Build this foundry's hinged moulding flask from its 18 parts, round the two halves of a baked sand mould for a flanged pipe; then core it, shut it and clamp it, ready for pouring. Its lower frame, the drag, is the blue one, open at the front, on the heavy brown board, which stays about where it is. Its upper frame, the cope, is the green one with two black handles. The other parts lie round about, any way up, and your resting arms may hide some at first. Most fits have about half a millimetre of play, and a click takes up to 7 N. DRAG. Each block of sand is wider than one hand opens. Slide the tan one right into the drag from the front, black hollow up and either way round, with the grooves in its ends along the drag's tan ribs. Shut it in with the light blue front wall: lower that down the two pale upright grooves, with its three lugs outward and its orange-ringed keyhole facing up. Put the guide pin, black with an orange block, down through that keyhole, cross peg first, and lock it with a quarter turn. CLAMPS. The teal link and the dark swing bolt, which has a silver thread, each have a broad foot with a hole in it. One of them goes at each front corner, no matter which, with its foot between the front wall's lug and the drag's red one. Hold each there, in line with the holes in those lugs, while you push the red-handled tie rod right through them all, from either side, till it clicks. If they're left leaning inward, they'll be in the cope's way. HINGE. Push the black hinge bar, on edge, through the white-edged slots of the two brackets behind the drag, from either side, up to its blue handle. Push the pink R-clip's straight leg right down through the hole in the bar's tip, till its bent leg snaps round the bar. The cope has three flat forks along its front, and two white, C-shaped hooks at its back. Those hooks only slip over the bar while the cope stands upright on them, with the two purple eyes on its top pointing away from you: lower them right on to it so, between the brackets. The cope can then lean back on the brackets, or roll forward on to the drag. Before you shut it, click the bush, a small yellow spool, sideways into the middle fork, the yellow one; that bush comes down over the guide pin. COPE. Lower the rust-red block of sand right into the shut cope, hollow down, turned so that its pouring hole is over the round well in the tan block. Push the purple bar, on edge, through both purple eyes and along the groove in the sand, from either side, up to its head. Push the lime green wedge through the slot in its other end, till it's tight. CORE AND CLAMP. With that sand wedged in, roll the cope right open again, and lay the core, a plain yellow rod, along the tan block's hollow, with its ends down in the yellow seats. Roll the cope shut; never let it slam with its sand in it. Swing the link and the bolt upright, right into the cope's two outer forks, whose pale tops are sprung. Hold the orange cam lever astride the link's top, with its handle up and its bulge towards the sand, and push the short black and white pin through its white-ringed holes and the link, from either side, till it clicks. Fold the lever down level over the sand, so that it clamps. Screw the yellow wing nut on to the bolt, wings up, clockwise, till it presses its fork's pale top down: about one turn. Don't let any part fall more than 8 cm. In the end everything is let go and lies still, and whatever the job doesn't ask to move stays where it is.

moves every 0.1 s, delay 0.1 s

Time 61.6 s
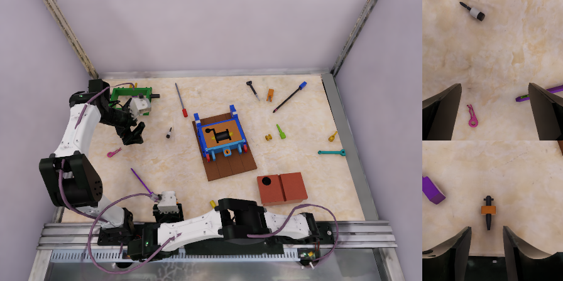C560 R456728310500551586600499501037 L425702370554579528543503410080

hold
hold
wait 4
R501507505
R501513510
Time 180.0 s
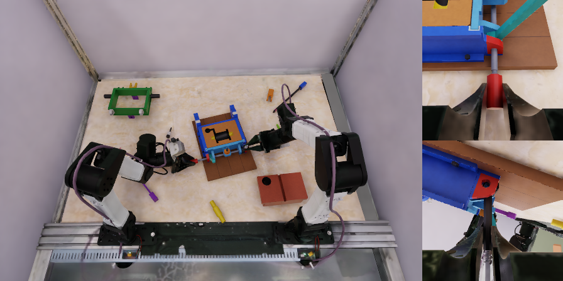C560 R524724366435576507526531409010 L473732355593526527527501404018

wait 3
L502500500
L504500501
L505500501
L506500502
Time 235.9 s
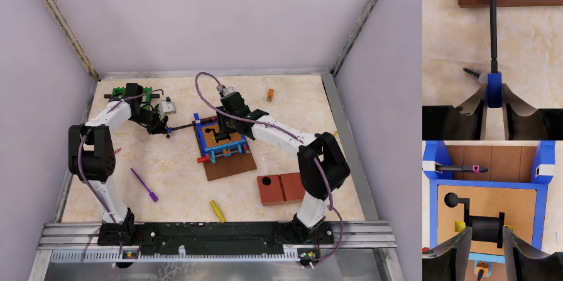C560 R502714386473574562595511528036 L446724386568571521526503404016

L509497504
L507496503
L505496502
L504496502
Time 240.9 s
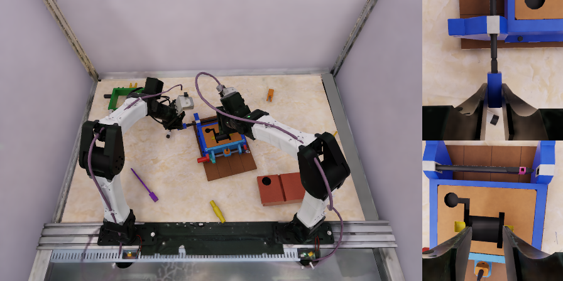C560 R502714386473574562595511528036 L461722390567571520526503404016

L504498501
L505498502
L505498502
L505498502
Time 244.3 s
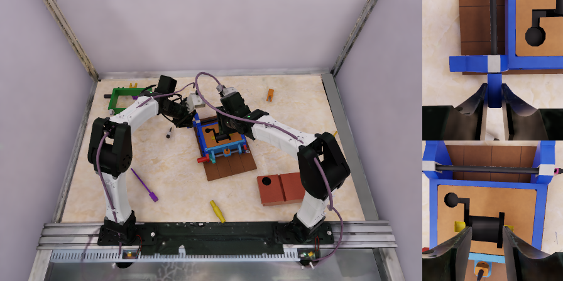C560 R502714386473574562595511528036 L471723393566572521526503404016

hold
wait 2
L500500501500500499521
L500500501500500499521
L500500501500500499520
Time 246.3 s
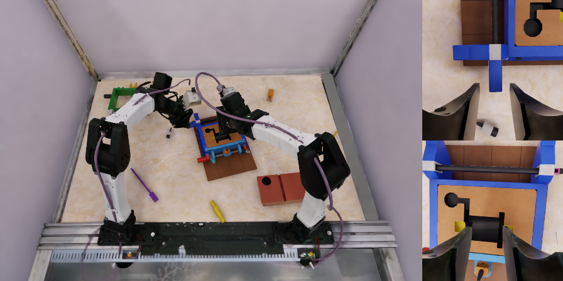C560 R502714386473574562595511528036 L467719392567572519526501404036

L499487500
L500494500
L499502500
L499506500
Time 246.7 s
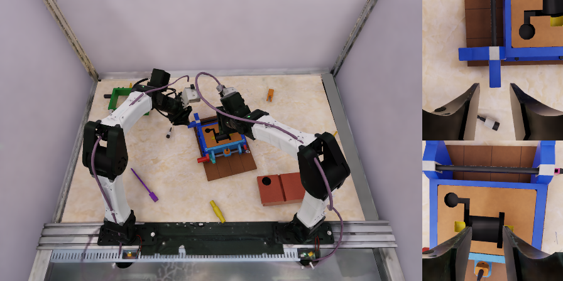C560 R502714386473574562595511528036 L467714392568571520525504403036

L499506500
L499505500
L499505500
L499505500
L500505500
L500505500
L500505499
R514497498501494499500 L491504497495494500500
R528495495501488498500 L482503494491488500500
R530494494501487497500 L480503493490487500500
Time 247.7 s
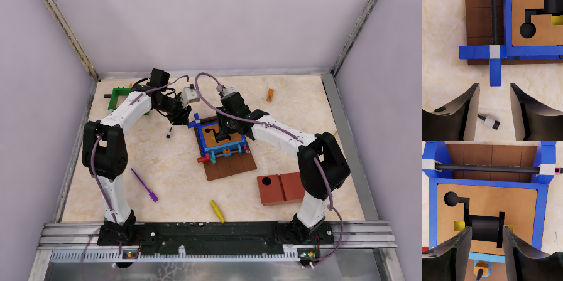C560 R503715385473575560595510530036 L466714392567571521527503404036

R536484495502483498500 L477503490488484500500
R534480493503479498500 L477500488487482500500
R528486489501480498500 L481498488489484501500
R533490487500479496500 L479496489489483501500
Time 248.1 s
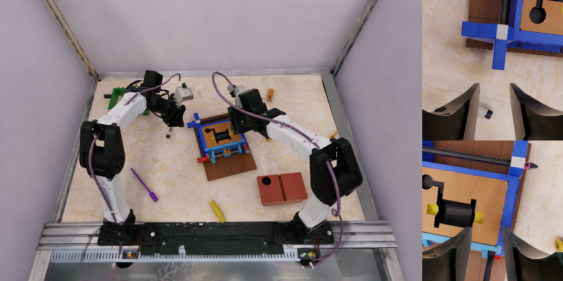C560 R515712385468575558591507541036 L460716391565573522539493408036

R533492485499477496500 L477496490489481501500
R528495484499479497500 L480497491490483502500
R533494483499478497500 L478499490488481502500
R533492481499476497500 L477499490488481502500
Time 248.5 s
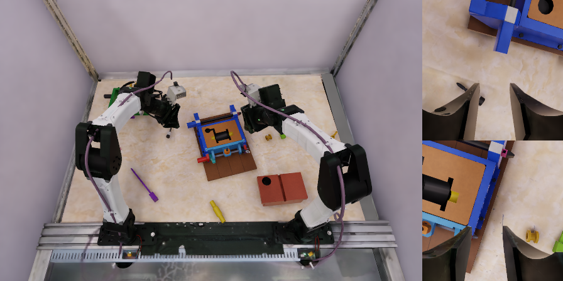C560 R526710384463576554584503554036 L455716390563574524551484416036

R526493482499478497500 L480499490489483502500
R530490483499477497500 L478499489489481502500
R529486484500475498500 L478499489488480501500
R523483487501478499500 L481499489490483501500
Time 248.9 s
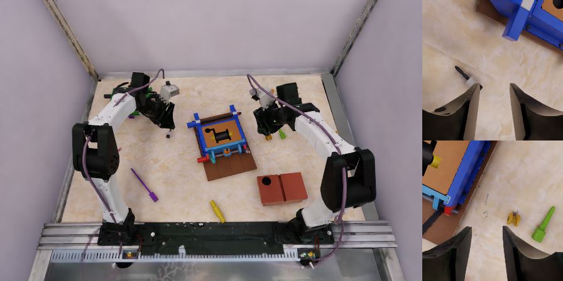C560 R537710381459579545575501567036 L450717389560576525563475426036

R528482489501477499500 L480499490490481501500
R529485486500476499500 L479499490489480502500
R523487486499478500500 L482499490490483502500
R528491485498477500500 L481498491490481502500
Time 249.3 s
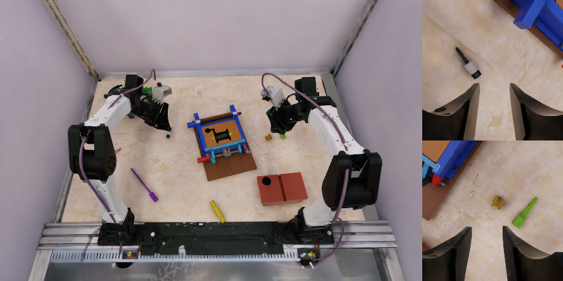C560 R551705380454580540561495579036 L445718387556578527574467442036

R528494482496475499500 L479499490489480501500
R522495483496478500500 L482499490490482501500
R512496486497484502500 L480499490489480501500
R497498485496488504500 L479500489488479501500
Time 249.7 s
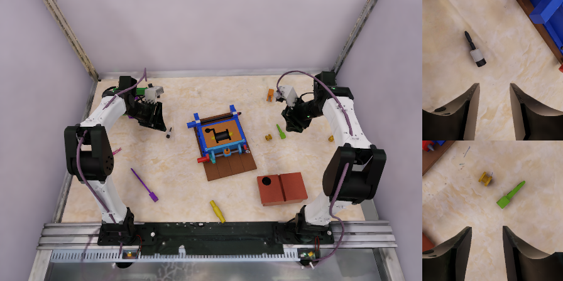C560 R560704378453582533549493587036 L441718386554580528580461455036

R491498489497492505500 L478500487487476501500
R490497493497495505500 L476500486486474501500
R491497495497496505500 L476500486486473500500
R491497496497497505500 L477500487486473500500
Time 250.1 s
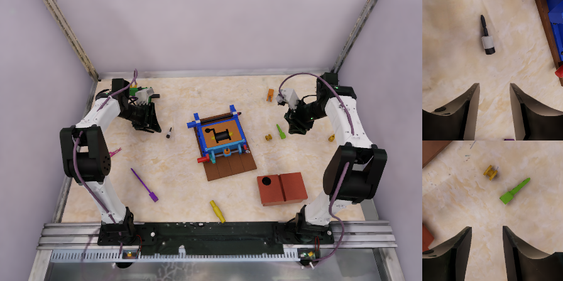C560 R561704376452583529543494590036 L435719385550582529587456476036

R493497497498498505500 L477501487486473500500
R495498497498499503500 L478502487485473500500
R497499498 L478502487485473500500
L478501487485473500500
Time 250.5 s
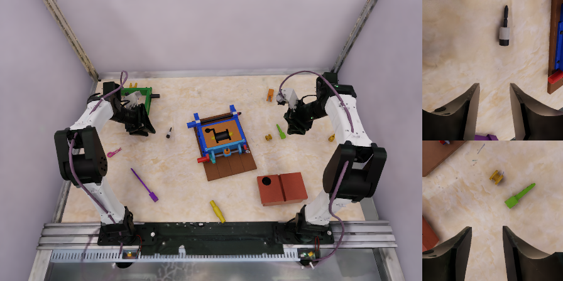C560 R559703375448581526541498591036 L429720383545584530588452503036

L478501486486473500500
L479501486486473500500
L480501486486473500500
L480501487486473499500
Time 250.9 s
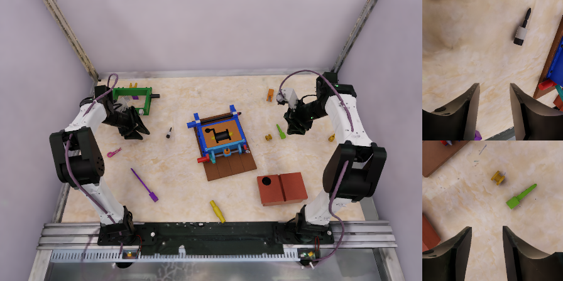C560 R559703375447581525541498591036 L423721381541586529582451529036

L480502486486473499500
L479502486486472499500
L480502486486472500500
L480502486486472500500
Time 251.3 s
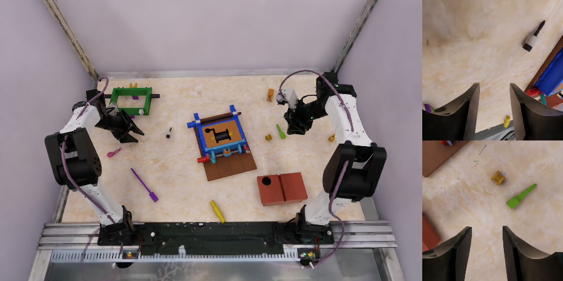C560 R559703375447581525541498591036 L418722379538588529570453553036

L481502486487473500500
L480503486486472499500
L480503486486472499500
L480503486486472499500
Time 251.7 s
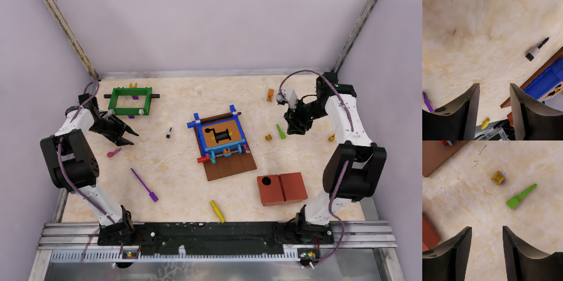C560 R559703375447581525541498591036 L412722378534590528553457573036

L480503485486472499500
L481503485486472499500
L480503485487472500500
L480504485487472500500
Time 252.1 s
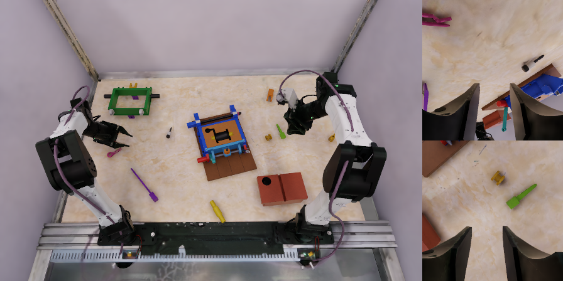C560 R559703375447581525541498591036 L406724376531591526532464588036

L480504484486472499500
L480504484486472499500
L480505484486472499500
L481506483486472499500
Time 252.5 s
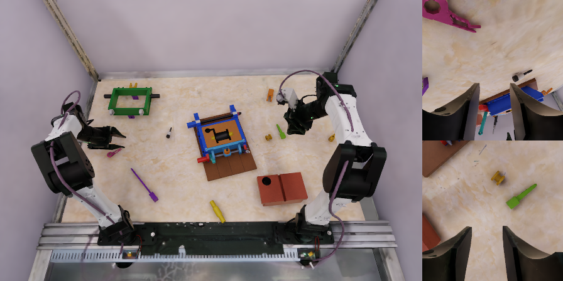C560 R559703375447581525541498591036 L399725374527593525505472596036

L481506483486472499500
L480505483486472499500
L479505482486471499500
L480505482486471499500
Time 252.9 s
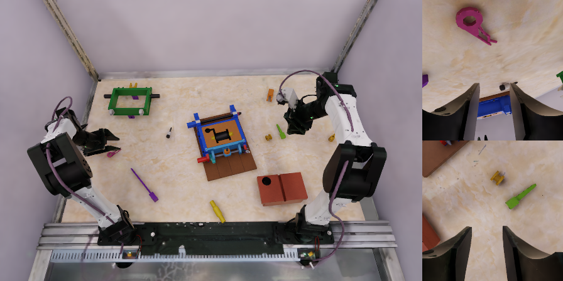C560 R559703375447581526541498591036 L394726373525594524483480597036

L481505481486472499500
L481505482486473499500
L487503484489480500500
L488504484489482500500
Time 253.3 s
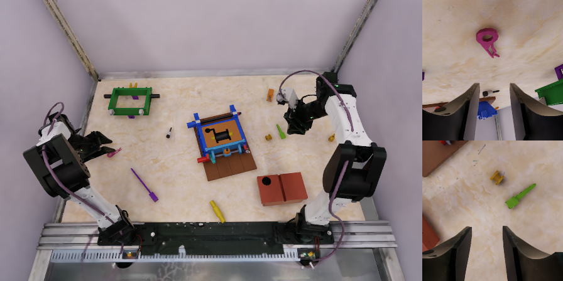C560 R559703375448581526541498591036 L388727370523595522460489591036

L490504485490484500500
L490504485490485500500
L489503486490486500500
L490503488491488500500
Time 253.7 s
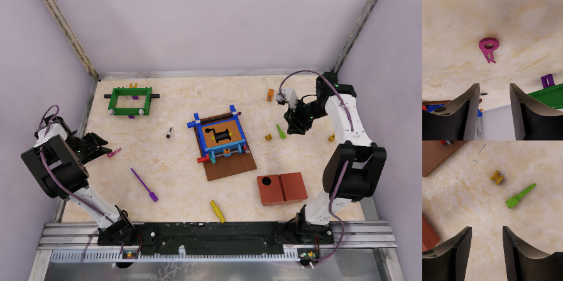C560 R559703375448581526541498591036 L384727369522595521448494585036

L490503490491488501500
L489502492491489501500
L490502492492491501500
L492502493493493501500
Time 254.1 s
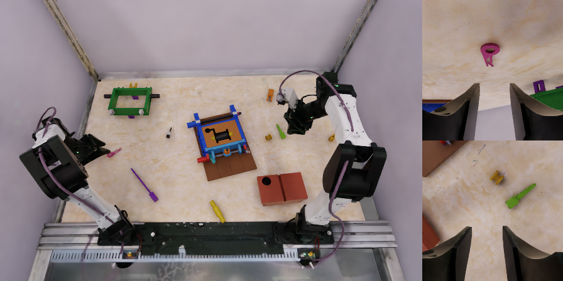C560 R559703375448581526541498591036 L382727368522596520440497580036

L494503493493495502500
L496504493493496502500
L496504493493497502500
L496504493494497502500
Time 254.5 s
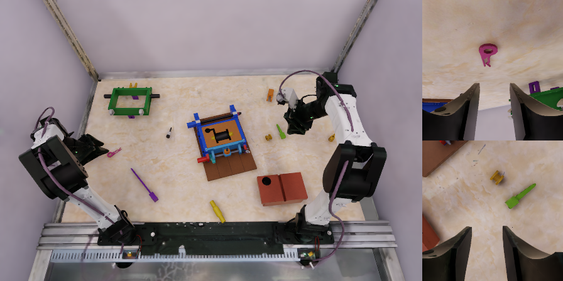C560 R559703375448581526541498591036 L381727368521596519438498578036

L497503494495498501500
L499503495496499501500
L500502497
hold
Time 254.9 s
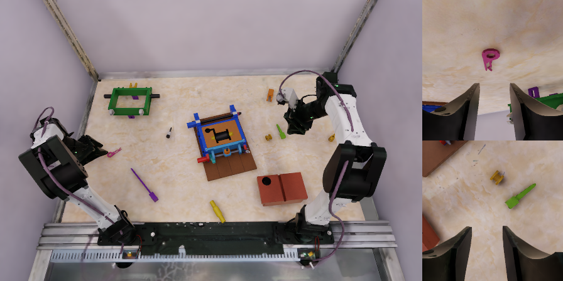C560 R559703375448581526541498591036 L380728367520597516436501577036

hold
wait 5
L502509501
L503516501
L504521500
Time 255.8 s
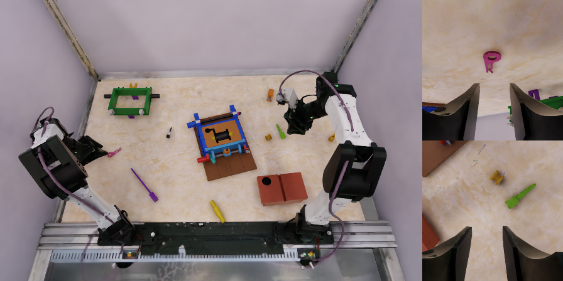C560 R559703375448581526541498591036 L380728366519597514436501577036

L505523498
L505521498
L504518499
L503517500
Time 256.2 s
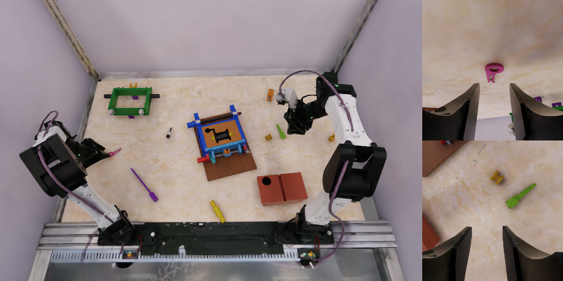C560 R559703375448581526541498591036 L381733366520597514436502577036

L503514499
L504514499
L504514499
L505515498
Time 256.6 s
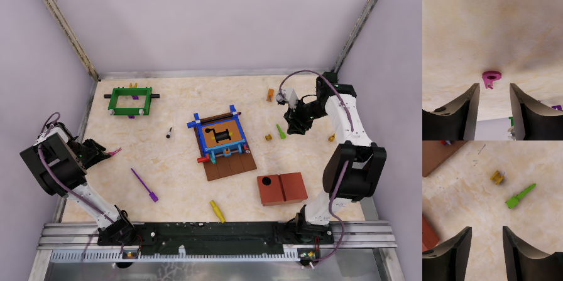C560 R559703375448581526541498591036 L381735367519597515436501577036

L505513498
L504510497
L504508498
L504507497
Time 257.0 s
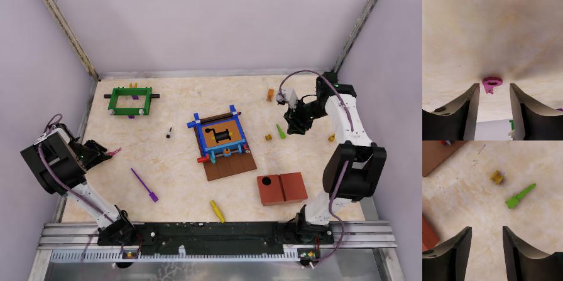C560 R559703375448581526541498591036 L381737367519597515436501577036

L504507496
L504507496
L504506497
L502503499
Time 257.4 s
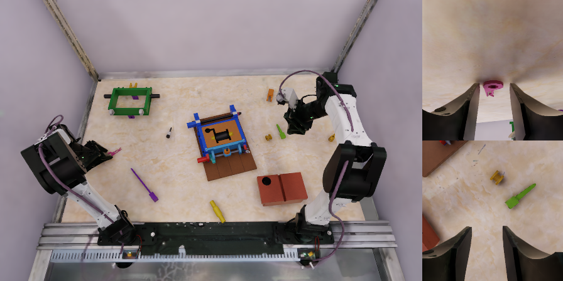C560 R559703375448581526541498591036 L381738367519597515436501577036

L502502499
L502502498
L501502498
L501502498
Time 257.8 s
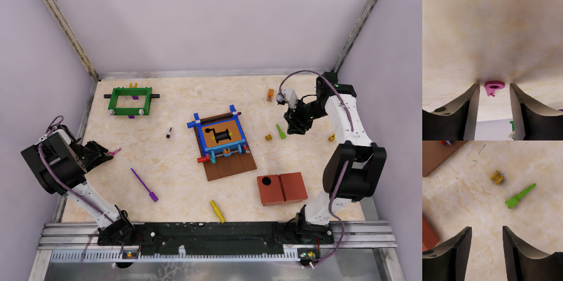C560 R559703375448581526541498591036 L382739367520597516436501577036

L500501498
L500501498
L500501498
L500501498
L500501498
L500501498
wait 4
L500501499499500500463
L500501499499500500463
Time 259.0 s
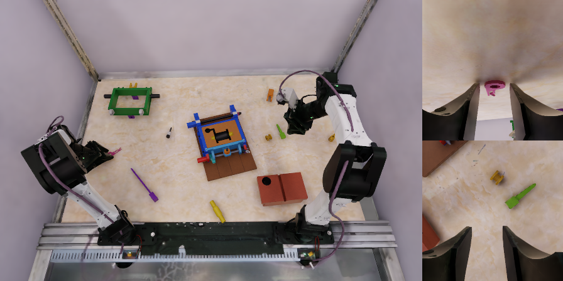C560 R559703375448581526541498591036 L382739367521597516436501577030

L499501499499500500476
L499501499499500501477
L499501499499500501477
L499501499499500501477
L498495499
L498488499
L498477499
L498466498
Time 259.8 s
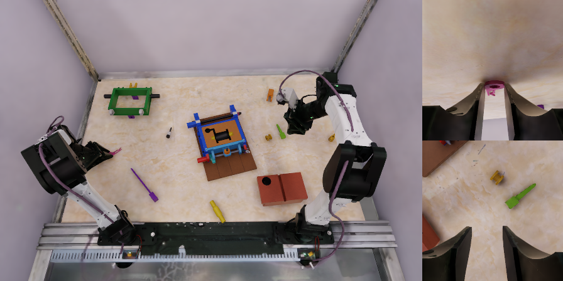C560 R559703375448581526541498591036 L382739367521597516436501577023

L497467499
L496468504
L495473508505499501490
L496478508505499501490
